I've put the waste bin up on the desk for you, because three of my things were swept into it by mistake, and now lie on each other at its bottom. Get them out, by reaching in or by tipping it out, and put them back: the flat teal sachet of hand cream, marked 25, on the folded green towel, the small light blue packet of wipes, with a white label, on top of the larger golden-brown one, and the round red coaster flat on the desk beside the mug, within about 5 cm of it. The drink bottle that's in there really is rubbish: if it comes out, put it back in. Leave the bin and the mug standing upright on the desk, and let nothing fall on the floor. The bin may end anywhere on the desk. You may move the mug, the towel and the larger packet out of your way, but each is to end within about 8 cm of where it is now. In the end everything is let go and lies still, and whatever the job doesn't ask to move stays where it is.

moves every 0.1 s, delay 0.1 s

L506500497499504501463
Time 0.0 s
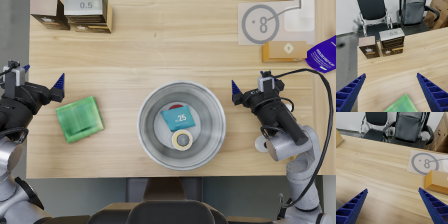C586 R573728294475558578595500530104e606701180 L415698293518558579597501477103e390699194

L513499494499508501463
L527498487498516503476
L539497481497523505494
L549495477497529506500
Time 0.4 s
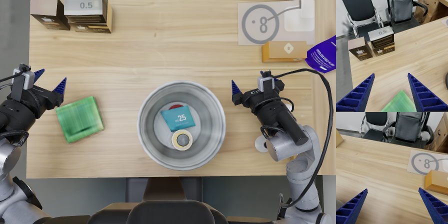C586 R573728294475558578595500530104e606701180 L423698289530561573591504459067e389697195

L555496474496532506500
L555497473495533506500e489473520
L555497473496533507500e491468524
L554498473496533507500
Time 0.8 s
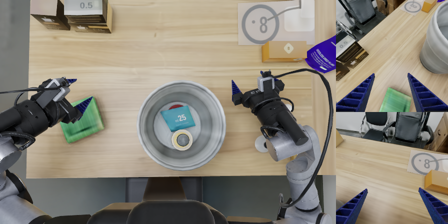C586 R573728294475558578595500530104e606701180 L446696277554568549562507422067e387689203

L557497472495534507500
L555496473495533507500
L555496473496533507500e521471546
L552498474496534506500e527470545
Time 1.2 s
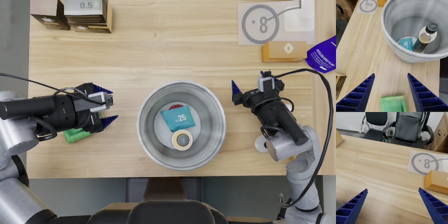C586 R573728294475558578595500530104e606701180 L470695265563576515516505401067e392680220

L547499476496533507500
L551500474497528506500
L557500472500523505500
L552510474501520505500e540484526
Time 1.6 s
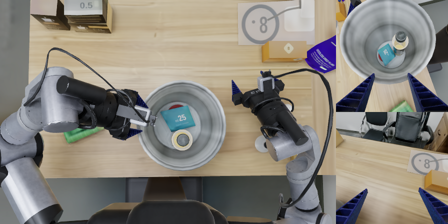C586 R573728294475558578595500530104e606701180 L491694254556581485472501404067e407672237

L545518477501518504500e535486519
L531524483500510503500
L521525489
L511520493
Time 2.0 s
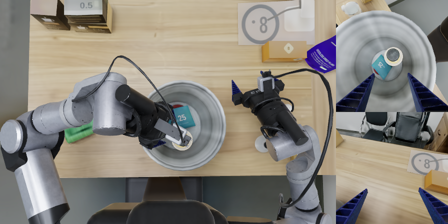C586 R573728294475558578595500530104e606701180 L508702246549584475454501411067e420669245

L506514495e499500500
L503506498e497496500
L500502499
hold
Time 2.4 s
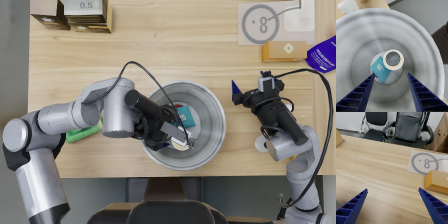C586 R573728294475558578595500530104e606701180 L510706244548584475454500411067e421670245

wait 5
L503505498
L505510496
L510521492
L514528489
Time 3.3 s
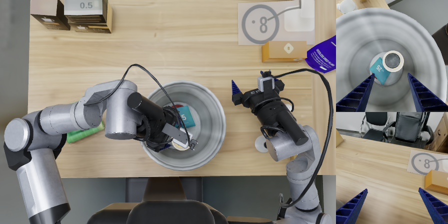C586 R573728294475558578595500530104e606701180 L512709243548584475454501411067e422672245

L514528488
L513525491
L509517494
L506511496
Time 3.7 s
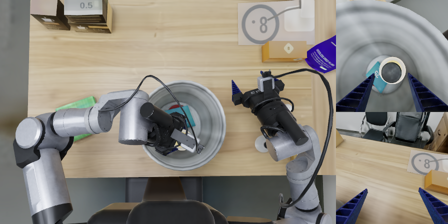C586 R573728294475558578595500530104e606701180 L517719239548584475454500411067e425677244

L503505499500500500460
L501502499500500500460
L500501501500500500469
L500501501500500500483
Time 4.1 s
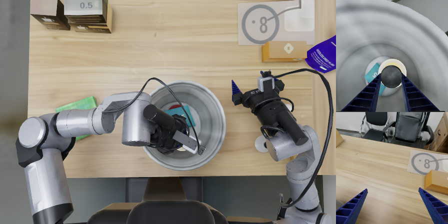C586 R573728294475558578595500530104e606701180 L518721239548584475453500411040e425678244

L500501501500499500483
L500501500500499500483
hold
hold
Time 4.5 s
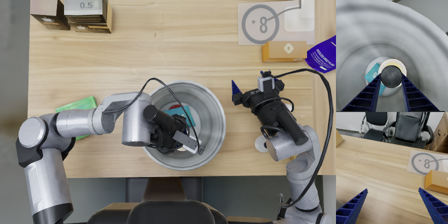C586 R573728294475558578595500530104e606701180 L518721239548584475454500411040e425678244

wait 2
L500494501498500501490
L500487501497500501490
L501471503
L500459504
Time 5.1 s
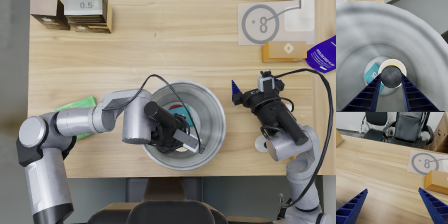C586 R573728294475558578595500530104e606701180 L518718238547584473454497411040e426676245

L498446515502495500490
L495439524503489501490
L494436528503486500490
L493437528503486500490
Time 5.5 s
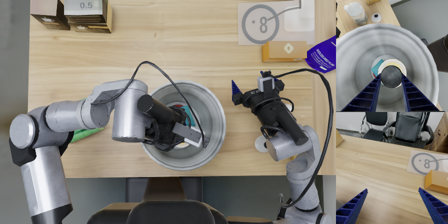C586 R573728294475558578595500530104e606701180 L516697245548585479463498407040e428663247

L492435525503486500490
L492432520502487500490
L492432514501487500490e500445491
L492431510501487499490e500444486
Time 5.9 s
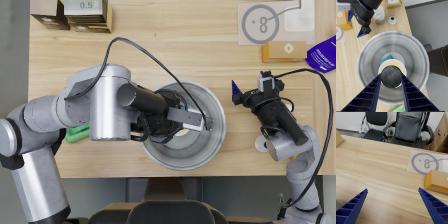C586 R573728294475558578595500530104e606701180 L512671254550586490482499402040e429646247

L485435514501486499490
L479439517500486500490
L466458527500484499490
L455477534501483499490e474482483
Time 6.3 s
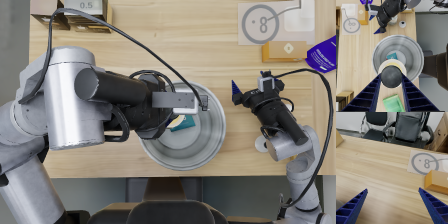C586 R573728294475558578595500530104e606701180 L505646261551586501503500400040e428628241

L447492540500483500490e469490484
L448496540500484500490
L449509539500483500490
L450520537500482499490
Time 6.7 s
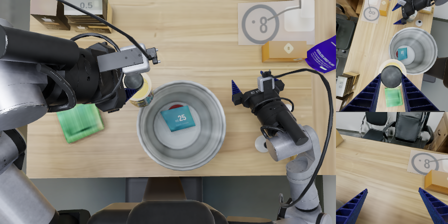C586 R573728294475558578595500530104e606701180 L484643277549586514527501404040e417625236

L464540526500489500490
L477555516500495500490e466523489
L488566508e468525489
L492567503499498501490
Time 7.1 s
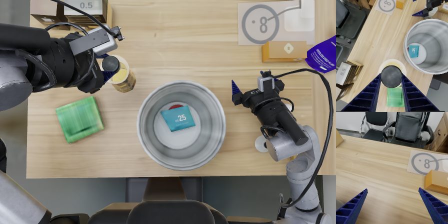C586 R573728294475558578595500530104e606701180 L470661288548585522541501409040e404633232

L496568501
L496567501499498500490
L497568499
L498567498
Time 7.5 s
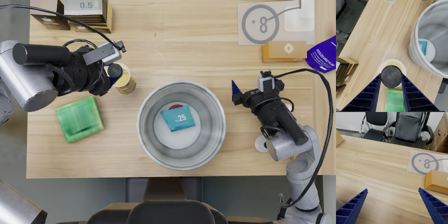C586 R573728294475558578595500530104e606701180 L468688289547585523543500410040e395644229

L499561498e493532497
L500555498e496531499
L503542498
L502533498
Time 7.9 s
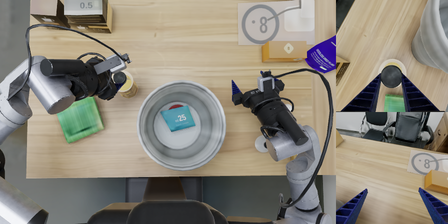C586 R573728294475558578595500530104e606701180 L468713289546586522543500410040e392655228

L501521499
L501513499
L501505501
L502502500
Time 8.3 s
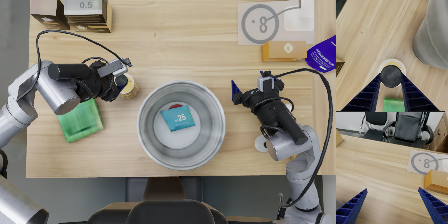C586 R573728294475558578595500530104e606701180 L468721289546586522543500410040e392659227

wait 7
L500501500
L500504500
L500506500
L500507499
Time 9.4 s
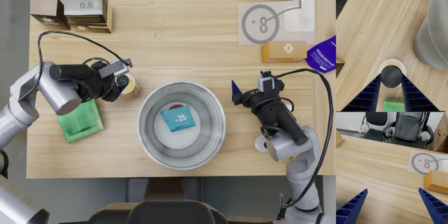C586 R573728294475558578595500530104e606701180 L468722289547586522543500410040e392660227

L499505500
L499505500
L499505500
L499505499
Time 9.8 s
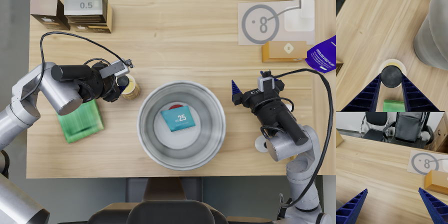C586 R573728294475558578595500530104e606701180 L468724289547586522543500410040e392660227

L500500500
hold
hold
hold
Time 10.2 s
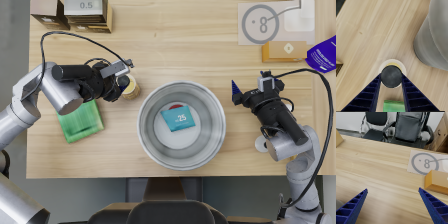C586 R573728294475558578595500530104e606701180 L469724289547586522543500410040e392661228

L500501500500500500527
L500501500500500500527
L500501500500500500520
hold
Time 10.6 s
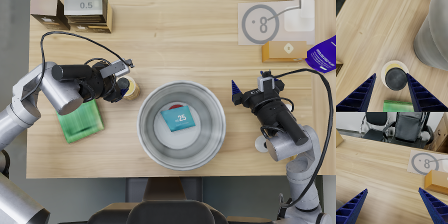C586 R573728294475558578595500530104e606701180 L469724289547586522543500410063e392661228

hold
hold
hold
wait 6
L499493500500500500537
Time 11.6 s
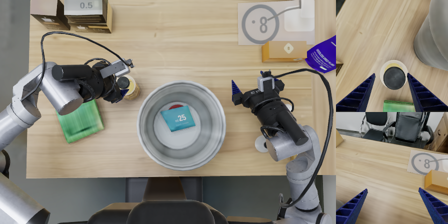C586 R573728294475558578595500530104e606701180 L469724289547586522543500410065e392660227

L499486499500500500537
L498466500501500500523
L499452499501500500506
L507442496500503506500
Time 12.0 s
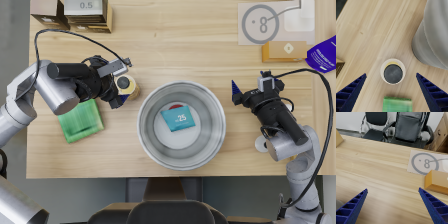C586 R573728294475558578595500530104e606701180 L468716288546586522543500410101e393657228

L514440490499506511500
L535454479500506510500
L547473468500504509500e535487525
L553489460500506508500e539493525
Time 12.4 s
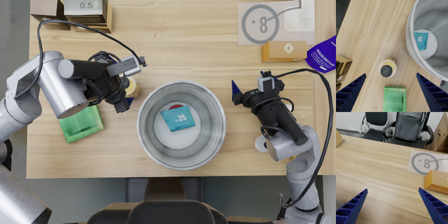C586 R573728294475558578595500530104e606701180 L477697281535592518539503408102e403647235

L553492461501505506500
L552498462501504506500
L551501461501504507500
L544520466500505508500
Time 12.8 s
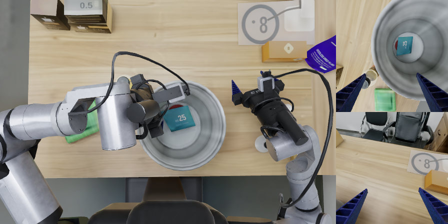C586 R573728294475558578595500530104e606701180 L499695265528595516534506406102e420644244

L537537472500505508500
L520554483500503508500
L509560492500503506500
L502566494499502505500
